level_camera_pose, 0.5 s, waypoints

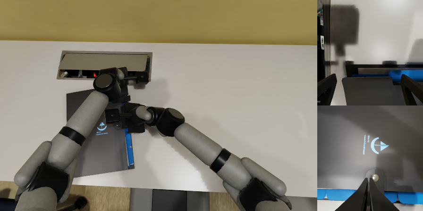R -170 736 158, -70 70 -13, -18 -1 98, 2. L -173 767 300, 3 100 0, 14 -1 -99, 84. Camera 801, -4 95 30, 100 5 0
R457684289430570487482499598002 L457692325503600500514499401084

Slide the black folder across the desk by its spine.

R484681269457588479436487575035 L436681312507600501514500401086
